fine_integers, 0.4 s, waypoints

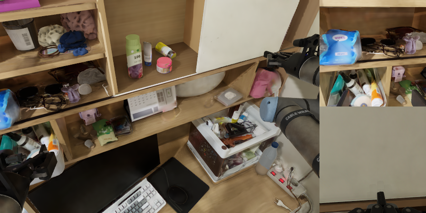R 544 -647 718, 97 -8 -21, -9 -100 0, 0. L 460 169 703, 94 -14 -31, -15 -99 -1, 87. Camera 55 19 1109, 68 -32 -66, -43 -90 0
54431,-64676,71800,24047,-1048,19346,0,45950,16877,70279,24687,-1906,17948,8718

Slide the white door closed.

54264,-79986,71997,23546,-1363,19722,4,45958,16867,70254,24689,-1918,17940,8729
